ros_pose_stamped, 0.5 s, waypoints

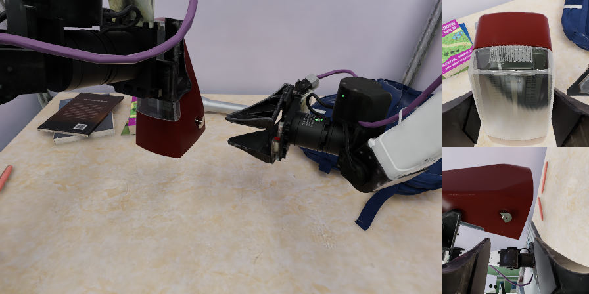R 311 -31 185, 41 91 -2, 14 -8 -99, 49. L 320 84 275, 88 -39 -27, -41 -91 -1, 68. Camera -97 -4 464, 79 0 -62, 1 -100 1
right_pose: {position: {x: 0.3113, y: -0.0308, z: 0.1854}, orientation: {x: -0.706, y: 0.096, z: -0.201, w: 0.672}}
right_gripper: {position: 0.0492}
left_pose: {position: {x: 0.3196, y: 0.0837, z: 0.2747}, orientation: {x: 0.779, y: -0.170, z: 0.590, w: 0.125}}
left_gripper: {position: 0.0679}

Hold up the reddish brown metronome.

right_pose: {position: {x: 0.3128, y: 0.0165, z: 0.1917}, orientation: {x: -0.708, y: 0.006, z: -0.282, w: 0.647}}
right_gripper: {position: 0.0482}
left_pose: {position: {x: 0.3199, y: 0.0834, z: 0.2736}, orientation: {x: 0.780, y: -0.170, z: 0.589, w: 0.124}}
left_gripper: {position: 0.0270}
